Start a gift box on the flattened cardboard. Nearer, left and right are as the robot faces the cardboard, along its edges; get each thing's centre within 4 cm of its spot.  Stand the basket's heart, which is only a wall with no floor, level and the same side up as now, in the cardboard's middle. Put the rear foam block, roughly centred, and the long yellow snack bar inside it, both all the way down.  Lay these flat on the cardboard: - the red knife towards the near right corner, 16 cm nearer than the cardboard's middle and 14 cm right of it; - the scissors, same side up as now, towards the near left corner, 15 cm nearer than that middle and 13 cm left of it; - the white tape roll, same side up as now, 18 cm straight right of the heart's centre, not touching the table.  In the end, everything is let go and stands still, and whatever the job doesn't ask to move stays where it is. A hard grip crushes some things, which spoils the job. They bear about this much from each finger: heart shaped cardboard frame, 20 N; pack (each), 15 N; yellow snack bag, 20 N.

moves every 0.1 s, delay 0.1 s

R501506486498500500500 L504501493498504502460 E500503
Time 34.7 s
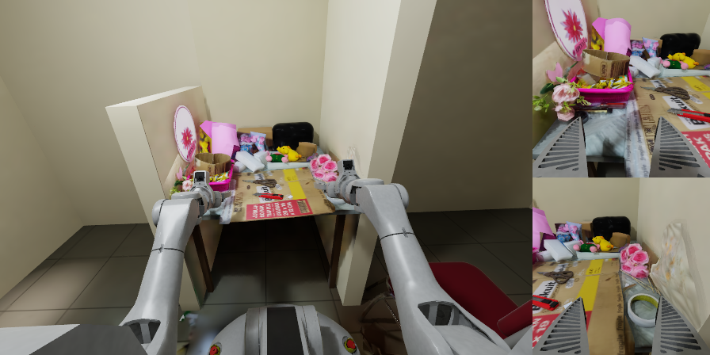C527 R560610445499543590600501500119e551592287 L441615442496543590600500504119e437593284 E500527

R501512472496500500500 L507501487497508505460
R502518464495500500500 L507502483496509506460
R502515474497500500500 L503503487497506505480
R502515474496500500500 L503503487497507505488
R502516468495500500500 L506503485496509506500
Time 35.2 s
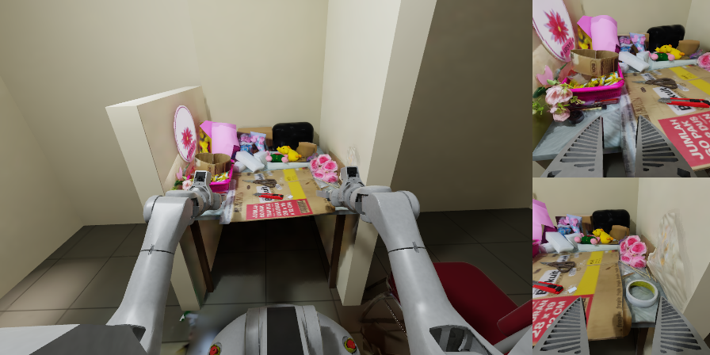C527 R561614434499547588600501500119e551595280 L445614436504547588599507492055e430592283 E500527

R502518463495500500500 L506503483495509506500
R502515474497500500500 L504502488497506504500
R502515473496500500500 L504501488497507504500
R502516468496500500500 L508502485496509505500
R502518463495499500500 L507502483496509507500
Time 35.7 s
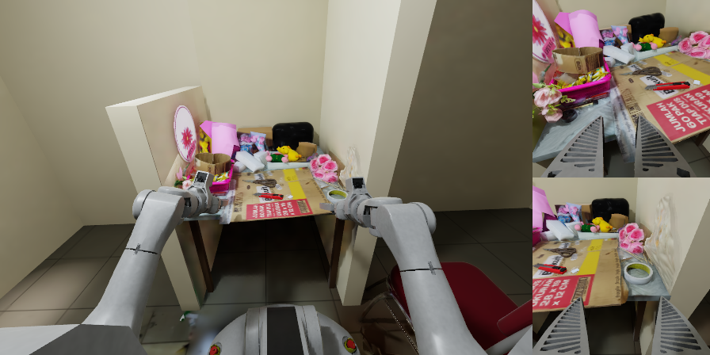C528 R562620420500552585600500500119e552599271 L449616429512553584596514478055e422589282 E500527

R501515473496499501500 L504499489498506505500
R501514473496500501500 L504500488497507504500
R501515468496500500500 L508501485496509505500
R501518463495500500500 L507500484496510506500
R501514473496500500500 L504499489497506504500
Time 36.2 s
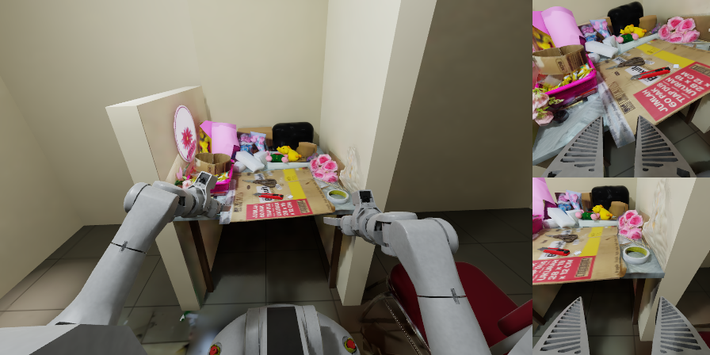C528 R563626405499558582600500501119e553601260 L453616422518559578591521463055e413584282 E500527

R501514473496500500500 L503499489497506505500
R502515468496500500500 L508501485497509505500
R502518463495500500500 L506500484496510506500
R501514473496499501500 L504500489497506504500
R500513473496499501500 L503498490498506505500
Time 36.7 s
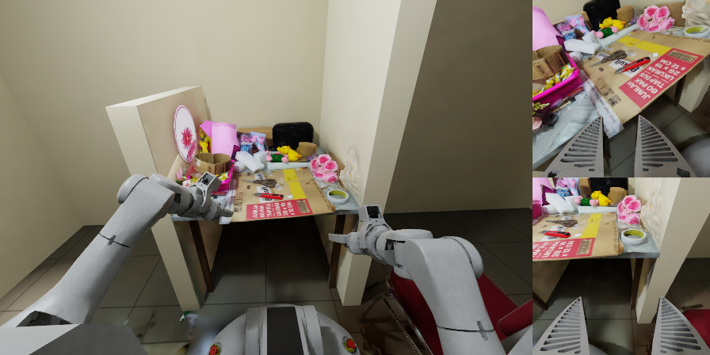C528 R564633391499563578600500501119e553601249 L456617415523566572583525450055e405577284 E500527

R501514468496500500500 L508500485497509505500
R501518463495500500500 L506499484496510506500
R501514472496500500500 L503499489497506505500
R501513472496500500500 L503498490497506505500
R501515468496500500500 L507500486496508505500
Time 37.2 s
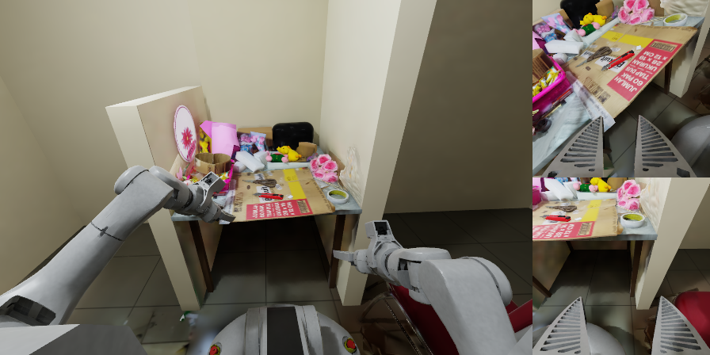C528 R565638378499567574600500501119e554601239 L460617409527572565573529438055e399569287 E500527

R501518463495500500500 L506498485496509506500
R500513473496500501500 L503497490498507504500
R500512473496499501500 L502497490498507504500
R500514468496499500500 L507500485497509505500
R501517462495500500500 L508498485497509506500
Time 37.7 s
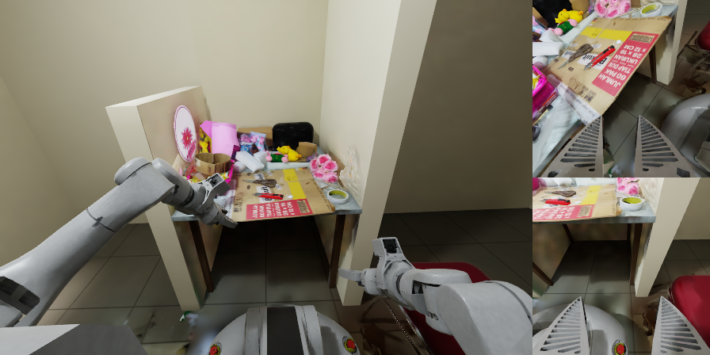C528 R566644364499572570600500501119e555599229 L463618401529578556561530427055e395561290 E500527

R501512473496500500500 L505496491498506504500
R501511473496500500500 L504496491498507504500
R501513468496500500500 L506499486496509505500
R502516463495500500500 L507497485496510506500
R501512473497500501500 L504494492498506504500
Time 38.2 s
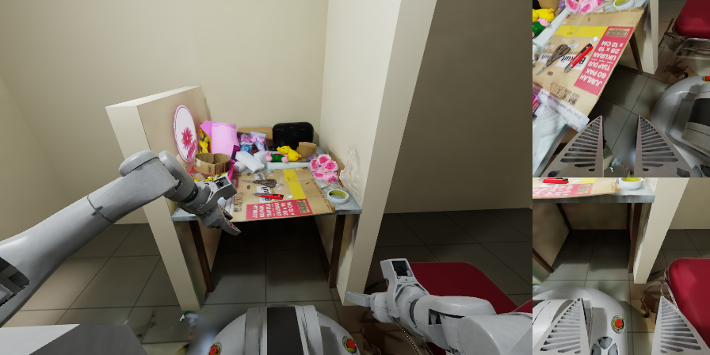C528 R568651347500577564600499501119e555594216 L468620393529585545545529416055e393551294 E500527

R500511474497500501500 L504494493499506504500
R500513468496500500500 L506498488498508505500
R500515463495499500500 L507496488498510506500
R501511473497500500500 L504494494499507504500e499481509
R501511474497500500500 L504493494499506504500e500480509
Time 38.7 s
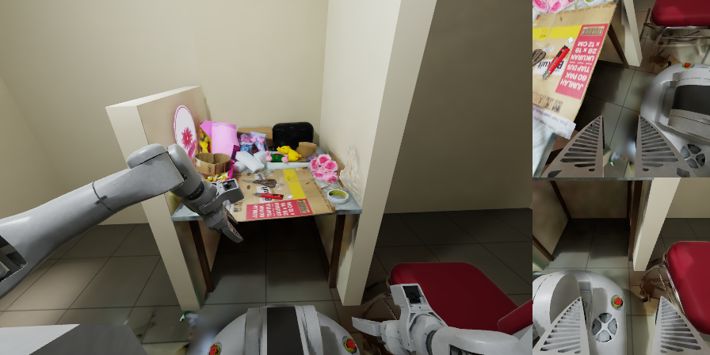C528 R568657335500580560600500501119e556588205 L471620387528588537533527410055e393544298 E500527

R501513469496500501500 L505496489498508505500
R502515463495500500500 L508495486497510506500
R500510473497500500500 L505494494498507504500
R500511473497500500500 L506493495499506504500
R501513468496500500500e504481480 L507498490498508505500
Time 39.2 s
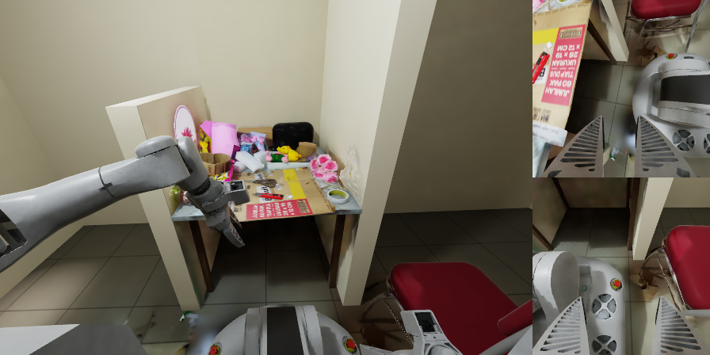C528 R569662322500583556600500501119e556580195 L474620380525592529519524405055e394536303 E500527

R501516462495500500500e505479479 L509496487497510506500e507475513
R502512472496500500500 L507494494499507504500e505476510
R502512472496500500500 L507490498500507503500
R502514467495500500500 L508495490498509505500
R502517461495500500500 L509497486497510506500
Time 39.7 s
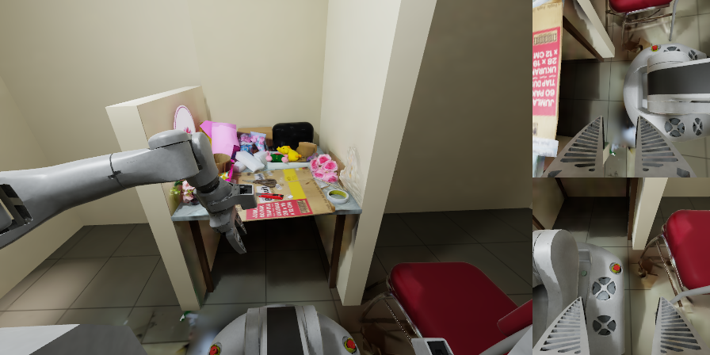C528 R570668308500586550600500501119e557572187 L477620373521596520503520402055e397527308 E500527

R501512472496500500500 L507495494499507504500e509478510
R501512471496500500500 L507496493498507503500e510475510
R502514467496500500500 L508493493498508504500
R502517461495500500500 L511494490498510505500
R503512471496500500500 L508496492498507504500
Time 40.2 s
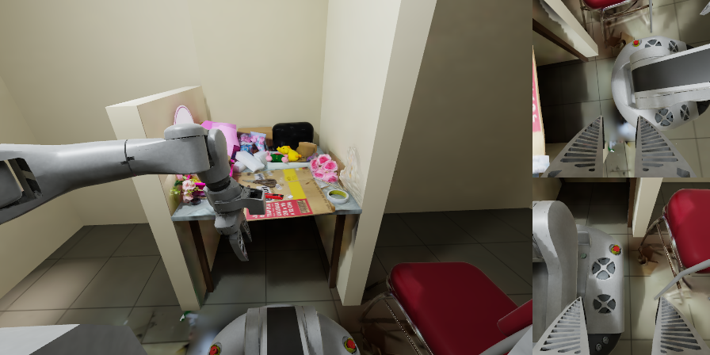C528 R571674293500589545600500501119e557563181 L480620366515598511488513402055e402518313 E500527

R503511472496500500500 L507497492498507504500e515478509
R503513467496500500500 L508499488498509505500e519474511
R503515463495500500500 L511493492499510505500
R503511471496500500500 L509495494499507504500
R502509477497499500500 L507498492498506503500
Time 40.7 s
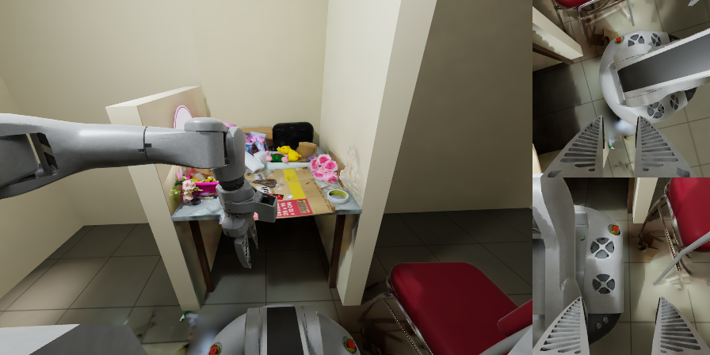C528 R572680279499592539600500501119e557556177 L484620360508600505474507404055e410510318 E500527

R502509478497499500500 L505499492498506503500e516480505
R503508479497500499500 L504499494498505503500e517477505
R503506483e494493498 L506493501500504502500
R501505486498500500500 L505496499500504502500
R499505488 L503500495499503502500
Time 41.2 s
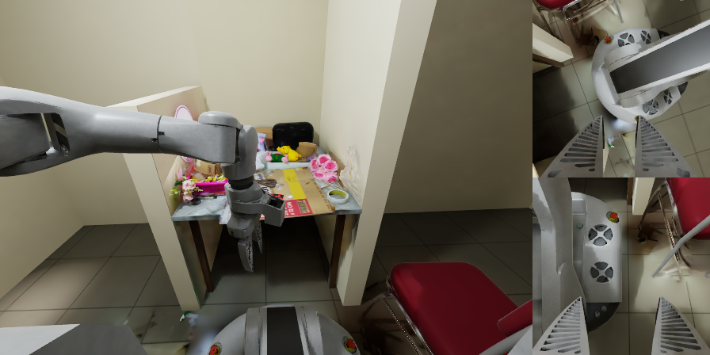C528 R573683271500593536600500502119e557552175 L486620357503600501466502406055e416503320 E500527

R501504490 L503500496e510486501
R502504490 L502500497499502501500e510484500
R502503491498500500500 L504496502
R501503491 L503498500500502501500
R501503493 L502500498
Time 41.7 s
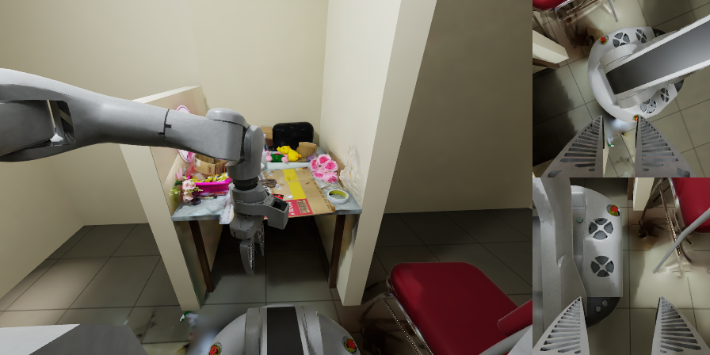C528 R573685267499594534600500502119e556551175 L487620355501600499463500407055e420499321 E500527

R501502496e494498500 L501500498
R500501496e494499500 L500500498e504492499
R501500497 Le504492499
R501500498 L502497503
R501500498
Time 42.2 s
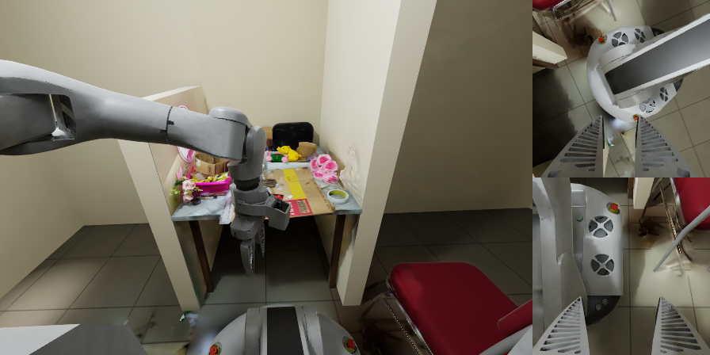C528 R573685266499594534600501502119e555551175 L487620354500600499462499408055e422497321 E500527

R501500498
hold
hold
hold
B505499500
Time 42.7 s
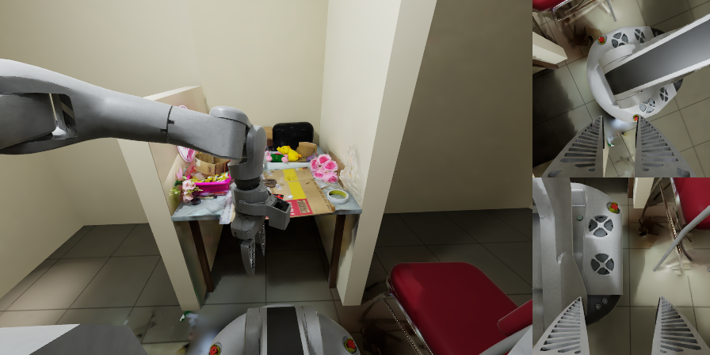C528 R573685265499594534600500502119e555551175 L487620354500600499462499408055e422497321 E500527

B510499500
B514498501
B518497501
B520496501
B521495501
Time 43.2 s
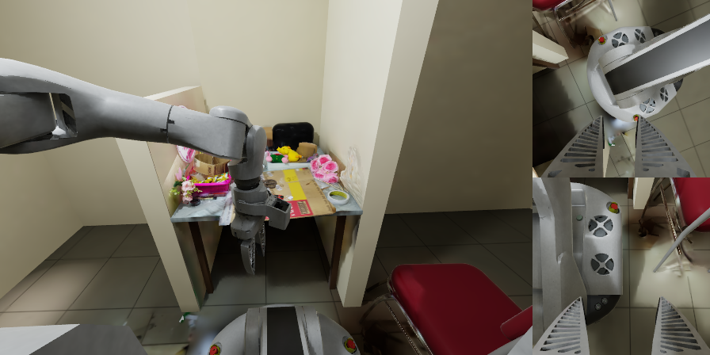C527 R573685266499594534600500501119e555550176 L488619356500600499462499408055e423496322 E500527

B522495501
B522495502
B522495502
B522495502
B522495502
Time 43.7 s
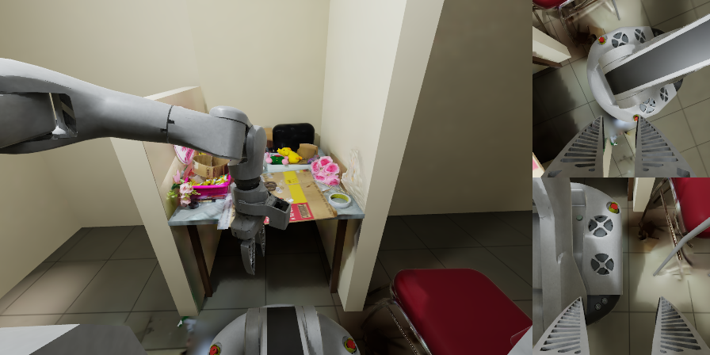C528 R573686268499594533600500504119e556551177 L486620355500600499463499407055e421497321 E500527

B521495502
B521495502
B521495502
B521495502
B522494501
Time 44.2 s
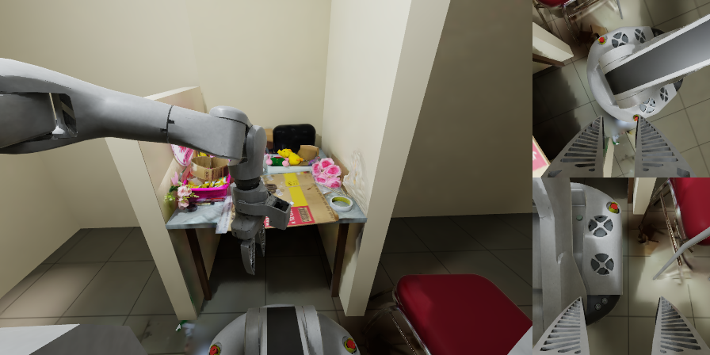C528 R568687267499594534600500501119e550552176 L483621356500600499461499408055e418498323 E500527

B522494501
B522494502
B522495502
B521495502
B521495502
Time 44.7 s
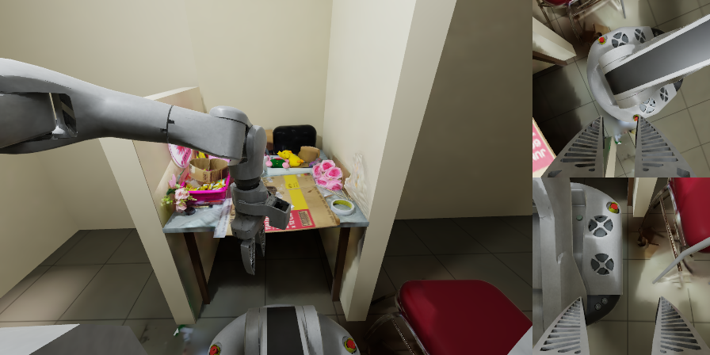C527 R569683266499594534600500502119e550549175 L483618355500600499462499408055e418495321 E500527

B521495502
B521495502
B522495502
B522495502
B522494502
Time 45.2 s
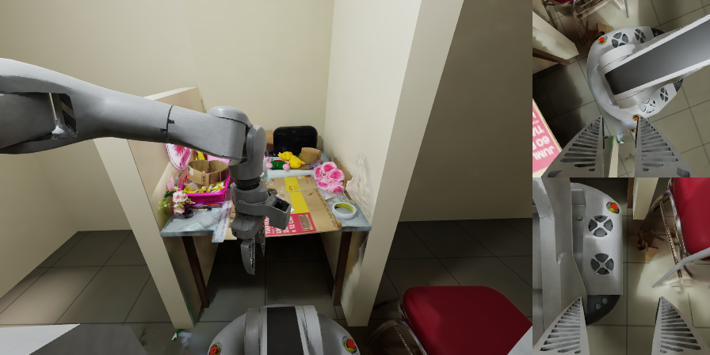C527 R577689266499594534600500502119e559554175 L491624355500600499462499407055e426500321 E500527

B522494501
B521494501
B521495502
B521495502
B521495502
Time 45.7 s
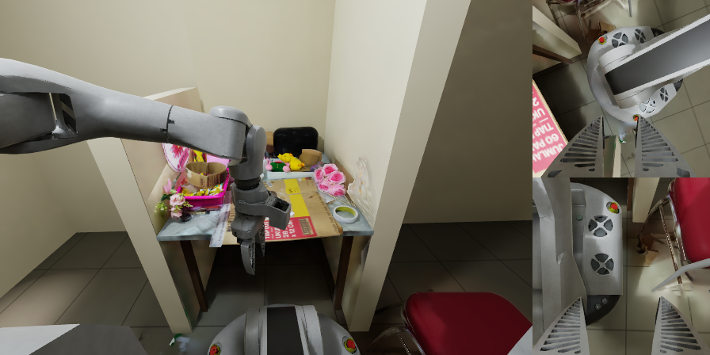C527 R573687265499594534600500502119e554552175 L487621355500600499462499408055e422498321 E500527

B522495502
B522495502
B522495502
B522494501
B521494501
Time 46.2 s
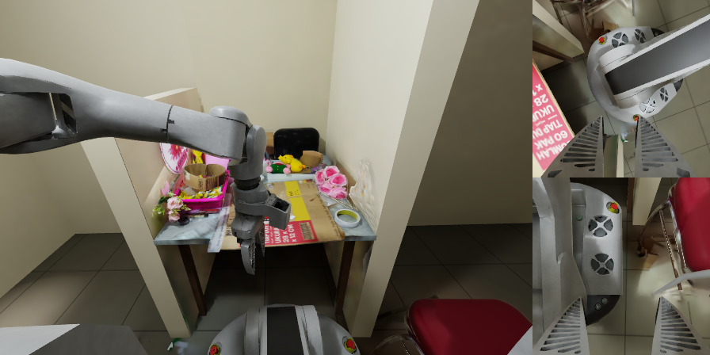C527 R571688264499594534600500501119e553553173 L486622353500600499461499408055e421499320 E500527

B521494502
B521495502
B521495502
B522495502
B522495502
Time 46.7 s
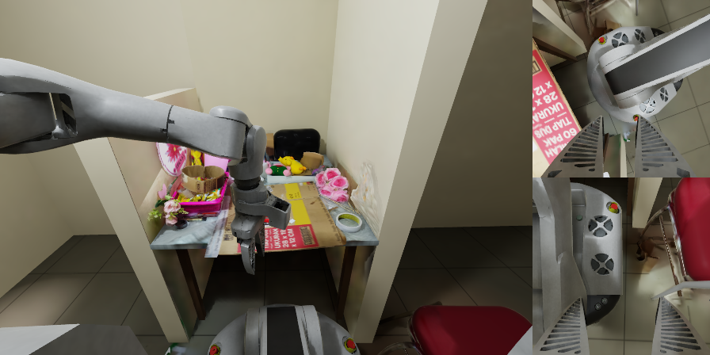C528 R572687263499594534600500501119e553552173 L486621353500600499461499408055e421498320 E500527

B522495502
B522495502
B521495502
B521494501
B521494501
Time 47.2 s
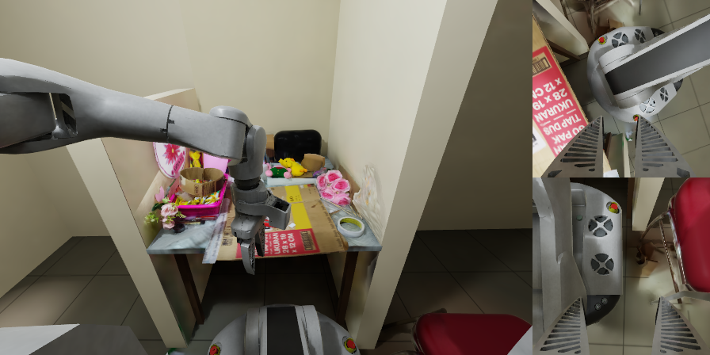C527 R574685267499594534600500502119e556550176 L488619356500600499462499408055e423496322 E500527

B521494502
B522495502
B522495502
B522495502
B522495502
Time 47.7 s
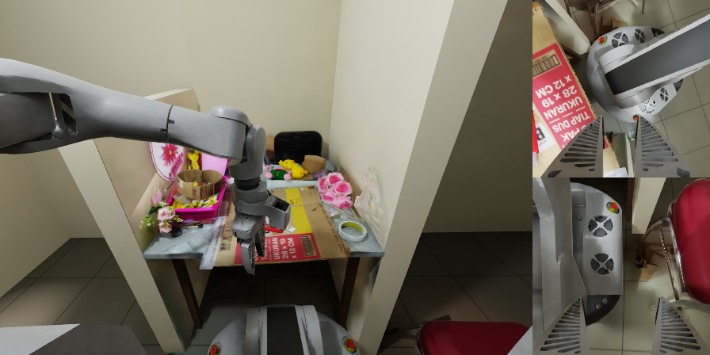C528 R570685265499594534600500503119e553550174 L484619354500600499463499407055e419496320 E500527

B521495502
B521495501
B521494501
B521494502
B522494502
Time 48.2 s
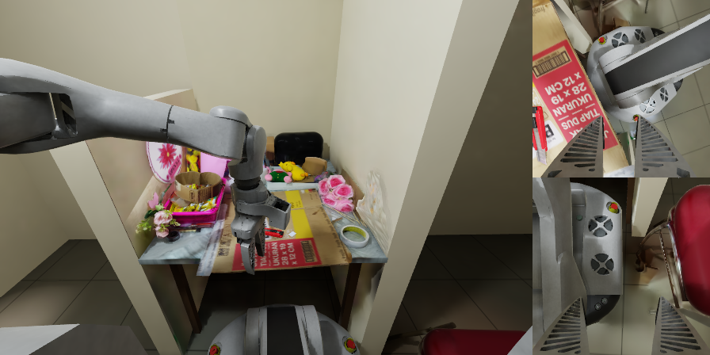C527 R572689265499594534600500502119e554554174 L486624354500600499462499408055e421500321 E500527

B522495502
B522495502
B522495502
B521495502
B521495502
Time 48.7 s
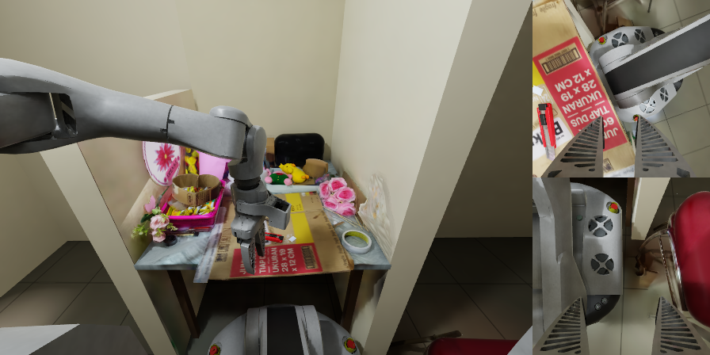C527 R572687264499594534600500502119e555552174 L486622353500600499462499407055e421498319 E500527

B521494502
B521494502
B521494501
B522495501
B522495502
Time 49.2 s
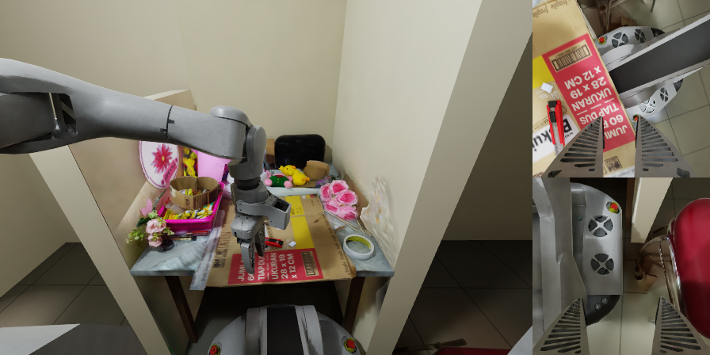C527 R570683270499594534600500502119e552548180 L484617359500600499462499407055e419494325 E500527

B522495502
B522495502
B521495502
B521495502
B521495502
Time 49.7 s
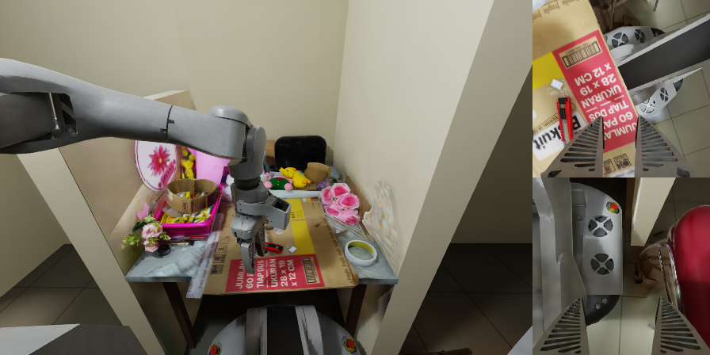C528 R572689268499594534600500502119e553554177 L486624357500600499462499408055e421500323 E500527

B521494502
B522494501
B522494501
B522494502
B522495502
